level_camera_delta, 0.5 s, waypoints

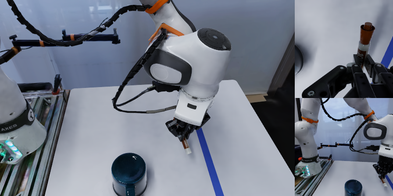R 110 550 420, -6 100 7, 93 3 37, 17. Camera 650, 0 68 73, 100 0 0

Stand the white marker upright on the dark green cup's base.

R410430450561467533483
